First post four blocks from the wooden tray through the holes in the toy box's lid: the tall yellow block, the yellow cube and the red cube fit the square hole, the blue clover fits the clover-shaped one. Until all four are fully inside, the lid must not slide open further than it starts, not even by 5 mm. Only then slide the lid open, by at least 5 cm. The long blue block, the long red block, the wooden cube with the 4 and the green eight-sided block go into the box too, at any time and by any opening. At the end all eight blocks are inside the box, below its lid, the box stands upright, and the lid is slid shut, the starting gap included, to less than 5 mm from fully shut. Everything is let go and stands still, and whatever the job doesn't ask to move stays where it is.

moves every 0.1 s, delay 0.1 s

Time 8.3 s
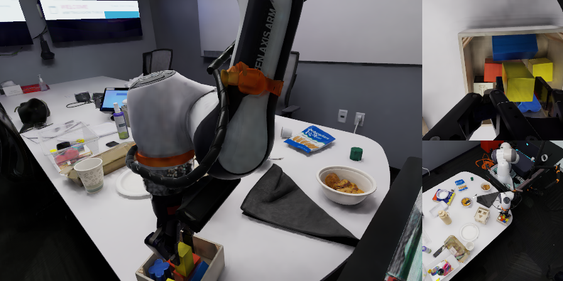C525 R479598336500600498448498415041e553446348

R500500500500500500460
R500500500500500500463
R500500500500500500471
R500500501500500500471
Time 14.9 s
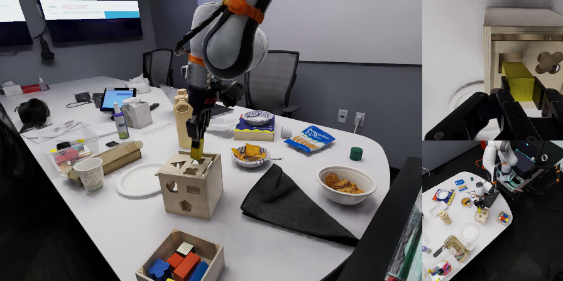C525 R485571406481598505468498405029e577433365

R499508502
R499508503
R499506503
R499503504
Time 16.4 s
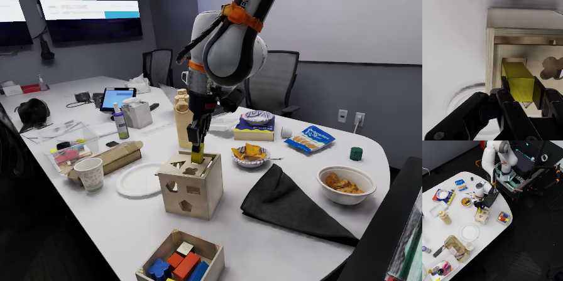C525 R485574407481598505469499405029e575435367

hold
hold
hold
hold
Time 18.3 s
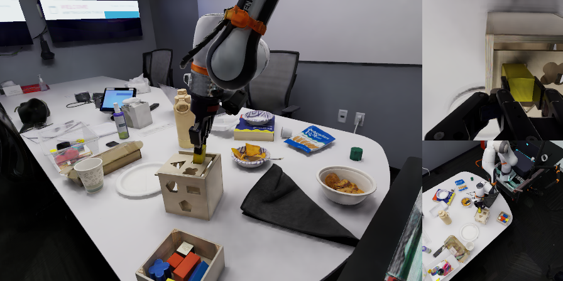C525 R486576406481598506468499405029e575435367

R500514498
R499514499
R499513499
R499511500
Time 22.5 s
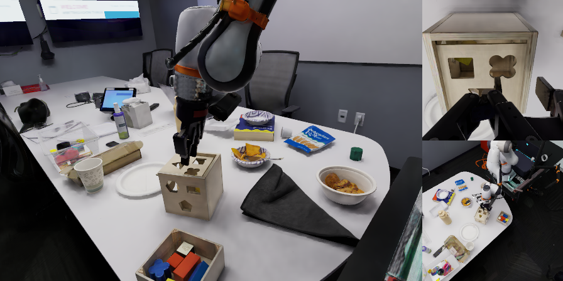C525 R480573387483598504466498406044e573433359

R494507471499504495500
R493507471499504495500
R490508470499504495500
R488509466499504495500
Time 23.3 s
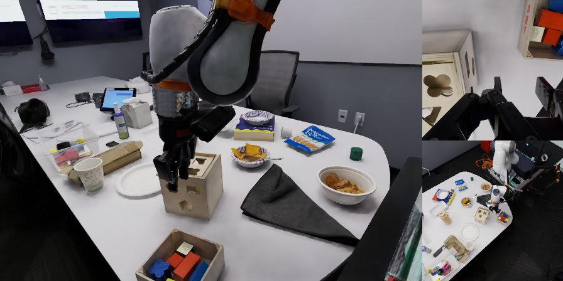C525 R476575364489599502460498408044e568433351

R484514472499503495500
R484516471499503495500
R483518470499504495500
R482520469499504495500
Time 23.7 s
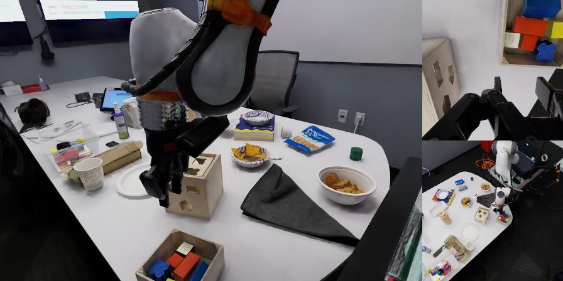C525 R473577353492600501457498410044e565435348

R481526466499504495500
R481530466498504496500
R484527477499503496500
R486530484499503496500
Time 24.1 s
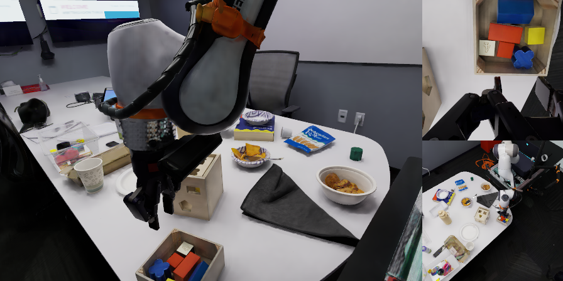C525 R470581342495600500455497411044e560439345

R488531490500503496500
R489531492500502496500
R490527494500502497500
R491525496500501497500
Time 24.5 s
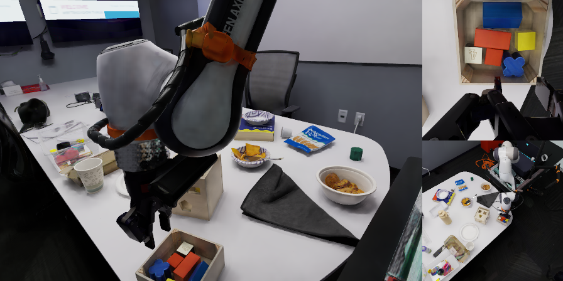C525 R468587337497600499453498412044e555443344

R492523499
R493522501
R494521501
R494520501500502498500
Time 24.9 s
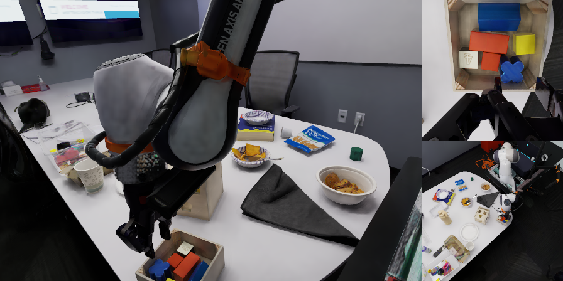C525 R468591336499600499453498412044e553446344

R493520500
R493520500
R493517500
R493514501
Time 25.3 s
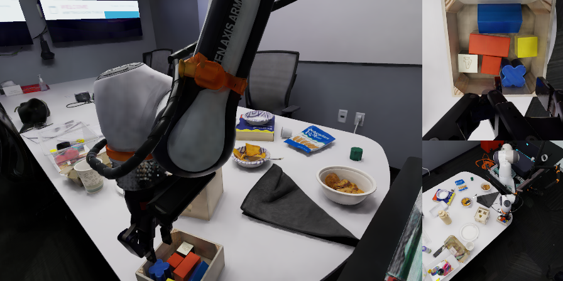C525 R468594336500600498452499412044e551448344

R493512501
R493510501
R493510501
R493510501
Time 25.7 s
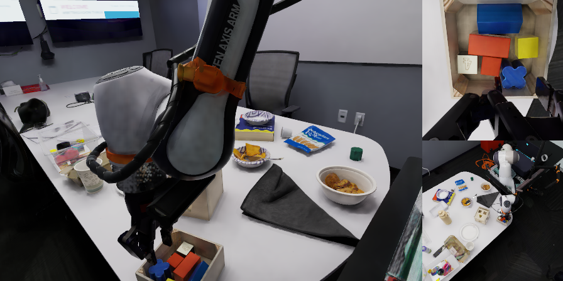C525 R468595336500600498452499412044e550449344

R494509501
R496507500
R497504500
hold
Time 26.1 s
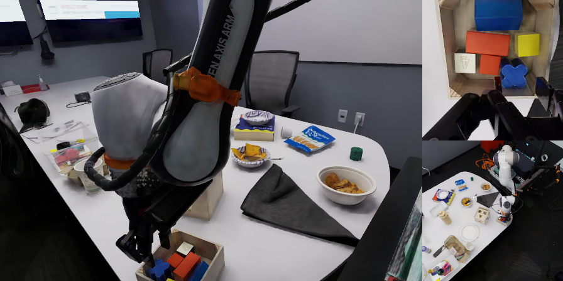C525 R467598336500600499451499413044e549450344

hold
R501498500
R502498500
R502498500
R502498500
R502498500
R502498500
R502498500
R502498500
R501506500
R500512500
R500513500500499501500
R500518500
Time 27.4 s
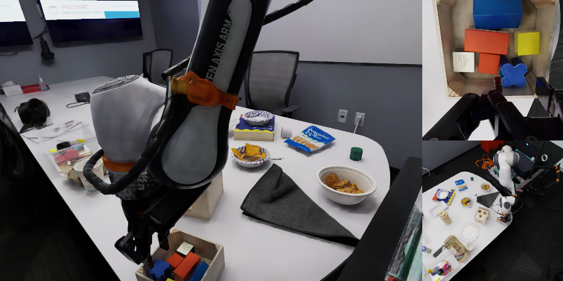C525 R466599336500600499451499413044e548451344

R499520500
R500520500
R499516500
R497514499
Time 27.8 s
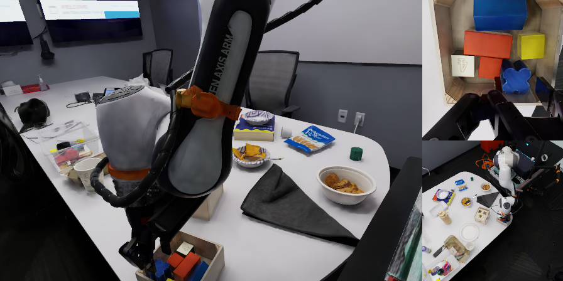C525 R466602336499600499452499412044e547453344

R496514500
R496511500
R496513500
R496514500500500499500
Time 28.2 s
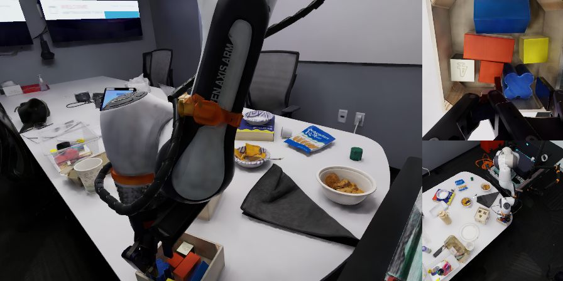C525 R467604336500600499452499412044e546455344

R496513500
R495511500
R495509500
R495507500
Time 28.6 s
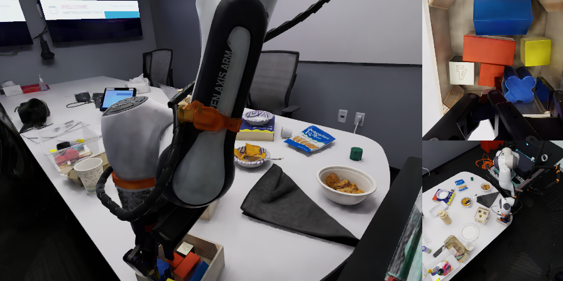C525 R467606336500600499452499412044e545456344

R496506500
R496506500
R497506501
R498505501
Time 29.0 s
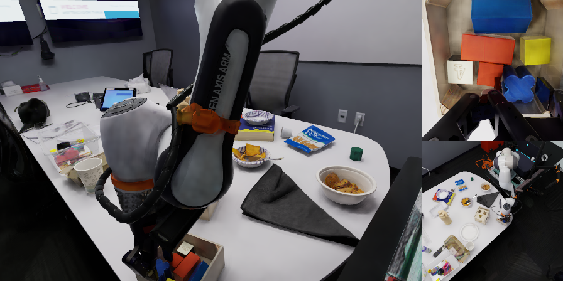C525 R467607336500600499452499412044e545457344

R499503500
hold
hold
hold
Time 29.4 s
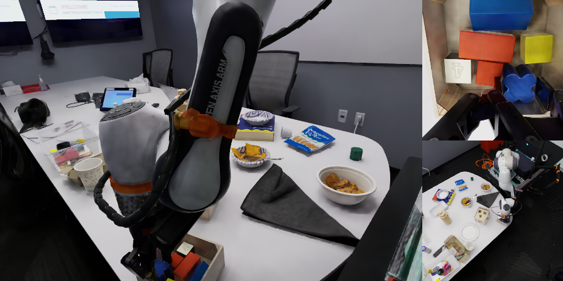C525 R466608336500600499452499412044e544458344

R502499500
R502499500
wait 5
R501499500500500500460
R501499500500500500460
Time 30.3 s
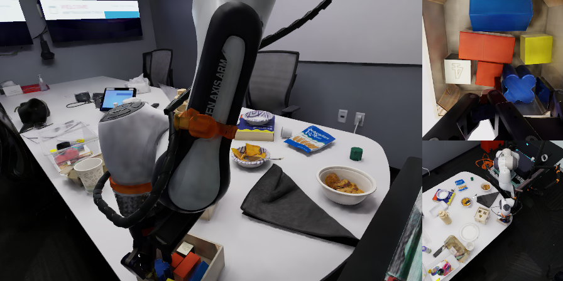C525 R466608336500600499452499412043e544458344

R501499500500500500460
R501500499500500500465
R501500499500500500465
R501500499500500500465
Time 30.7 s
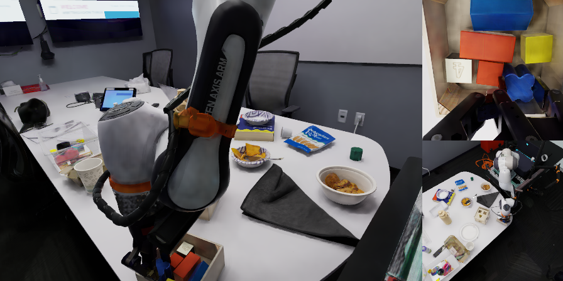C525 R466608336500600499452499412036e544457344

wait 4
R504497499
R507494498
R508483498
R509472497
R508461498
R508453498
R507449499
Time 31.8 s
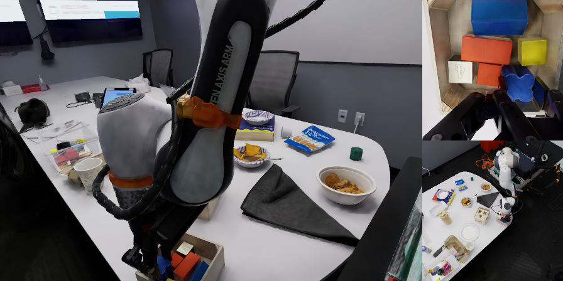C525 R467605335501600499452500412036e546455344

R507448500
R508449506500500503490
R510450512501499505490
R514453523501498506490
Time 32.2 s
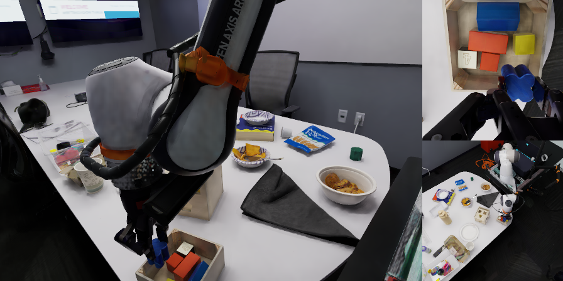C525 R467590336499600501453501412035e553445343

R516456532502497507490
R516461541503496509490
R516467546503495510490
R515473542503494510490
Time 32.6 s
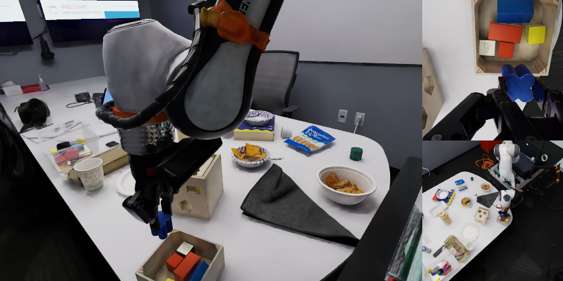C525 R470579344494600504453501412035e561437344

R515477543503494510490
R514479544504493511490
R513480546504493511490
R510483535503494509490
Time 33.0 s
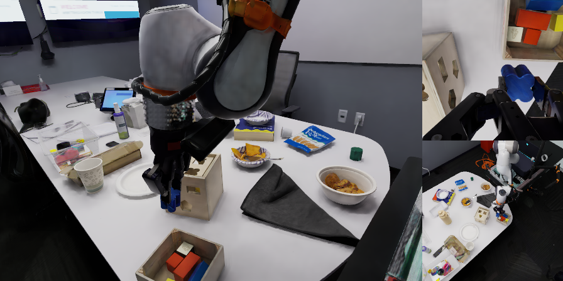C525 R474575357485599507456500410035e568433346

R510483535503495509490
R510482537503494509490
R511481543504494510490
R509483537504495509490
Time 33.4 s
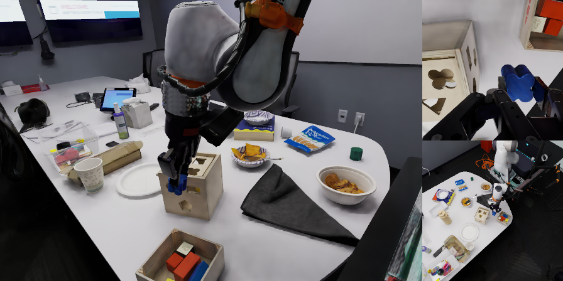C525 R477572367478597508459499409035e572431349

R510484539504495509490
R510485540504494509490
R510485542504494509490
R508487533503495508490
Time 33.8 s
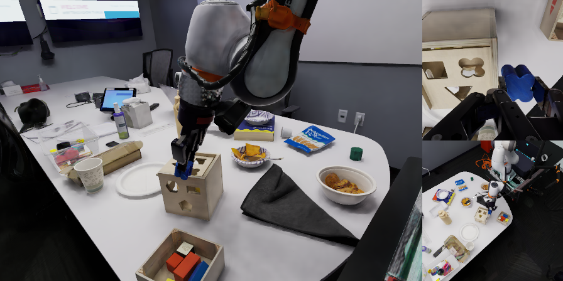C525 R480570378471595510462498408035e575430352

R505492529503496508490
R502495524503496507490
R501498521503496507490
R499499519502496506490
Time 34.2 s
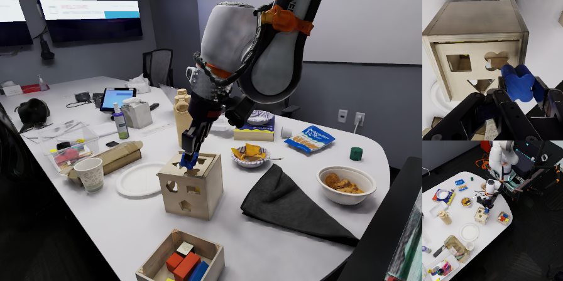C525 R482569386466593512464498407035e577430355

R498504515502496505490
R497506511502497504490
R496508508502497503490
R496508507502497503490
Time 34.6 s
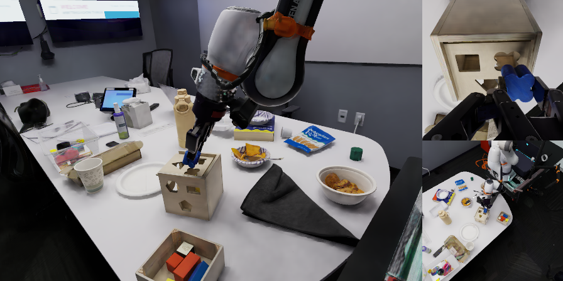C525 R483570390463592512465498407035e576430358

R496508507502497503490
R496508507502497503490
R496505508502497503490
R495502507502497503490
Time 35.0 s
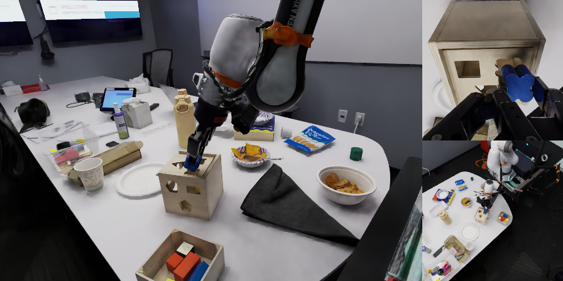C525 R484573390463592512465498406035e574432359

R494500507502497502490
R494498507502497502490
R494497508502497502490
R494497508502498502490
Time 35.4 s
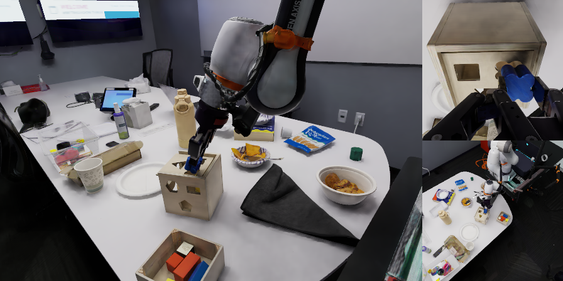C525 R484574390463592511465498406035e573433359

R494497508502498502490
R495498507
R497500505
R498501502
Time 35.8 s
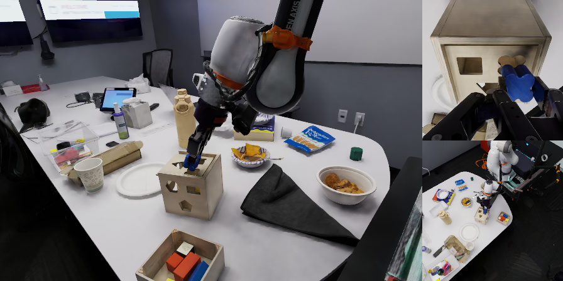C525 R483573391461591512467499406035e573433359

hold
hold
hold
hold
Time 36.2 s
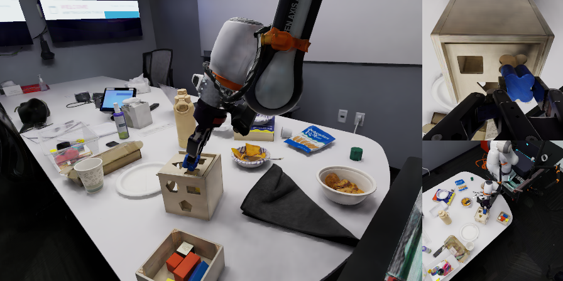C525 R483574392461591512468499405035e573433360

hold
R501500499500501500490
R501502499500502500490
R501503499
R501505497
R501506496
R500506496
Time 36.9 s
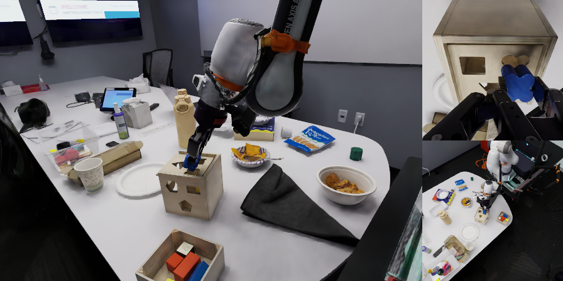C525 R483574392461591513468500405035e572434359

R500506497
R500506497
R499504498499503501490
R499502498
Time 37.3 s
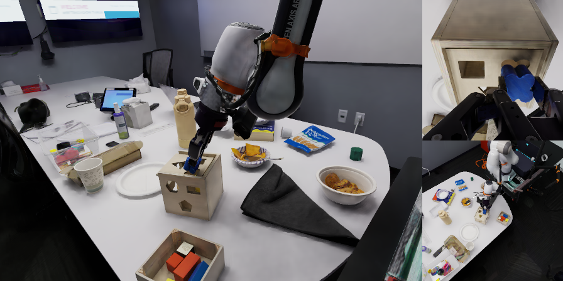C525 R483576392461591513468500405035e571434360

R499501497
R499501497
R499500497
R500500497
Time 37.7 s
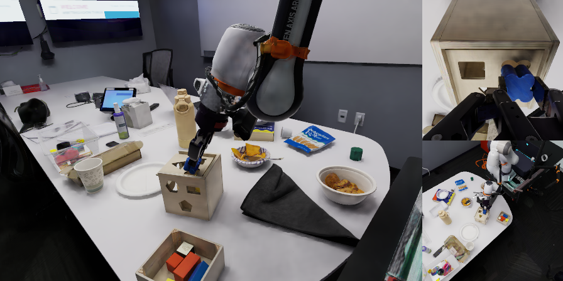C525 R483576392460591513467499406035e570435360

R500500498
hold
hold
hold
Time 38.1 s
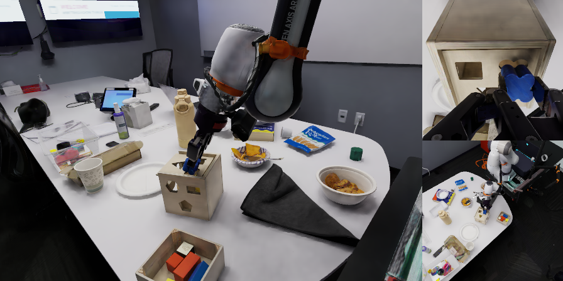C525 R483576391460591513466499406035e570435359

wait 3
R503501498
R504502498
R506503497
R506502497
R506502498
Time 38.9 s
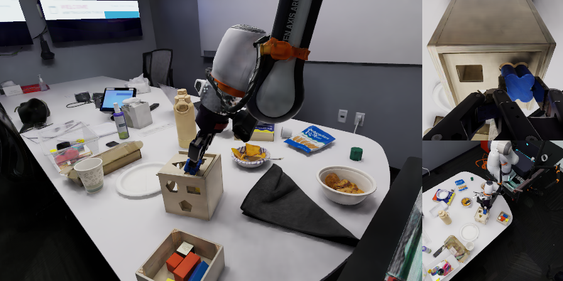C525 R484577391460591513465498406035e570435359

R504501498
R503501499499499497490
R501501498498499495490
R501502499497499492490
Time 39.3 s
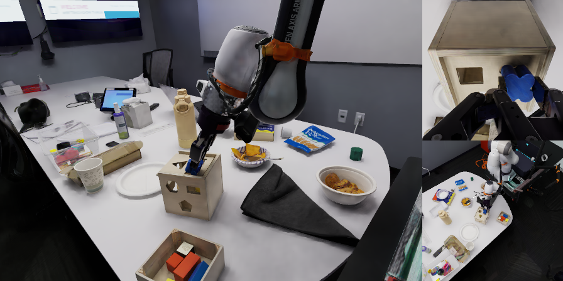C525 R484577391460591513465498406035e570435359

R499501500497499490490
R498499500496499488490
R498498500496499487490
R498498500496499487490
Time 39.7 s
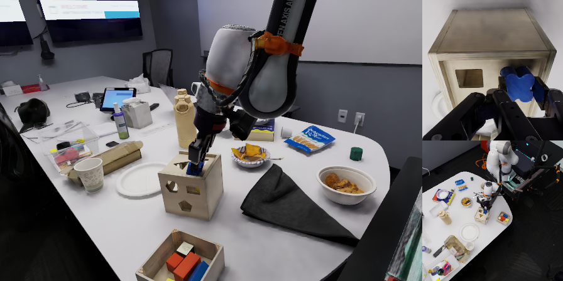C525 R484579391468594510464498407035e571435361

R498498501496498487490
R499499501496498487490
R500500501496498487490
R500502501496498488490
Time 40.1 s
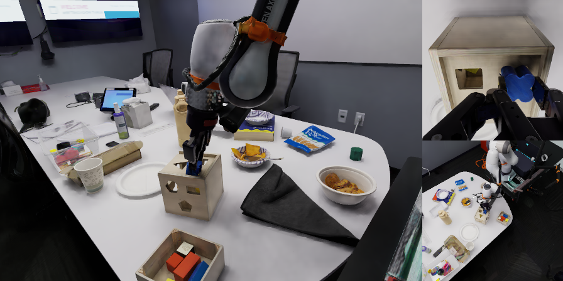C525 R484578391478597507464499407035e572435362

R500503501495498488490
R499505501495498489490
R499505501495498490490
R499506502496498491490
